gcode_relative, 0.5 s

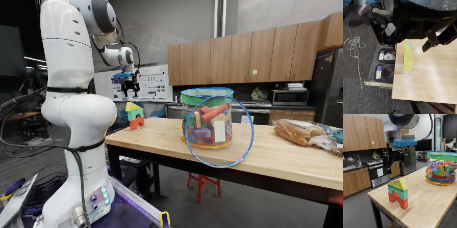R 466 324 248, 0 1 -100, 24 -97 -1, 88. Camera -163 -468 308, 81 55 -21, 55 -83 -4

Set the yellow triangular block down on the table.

G91 G1 X-1.3 Y-1.2 Z-53.5
